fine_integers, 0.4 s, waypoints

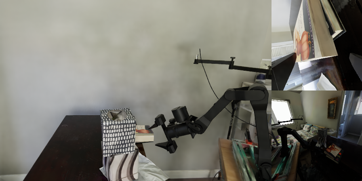R 469 -80 57, 86 -9 -51, -50 5 -86, 86. Camera 294 674 506, 34 -90 -26, -93 -37 5
46908,-8034,5701,-15202,16804,-9656,8600

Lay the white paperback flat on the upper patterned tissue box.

50216,-8477,5952,-15099,16678,-9743,8600
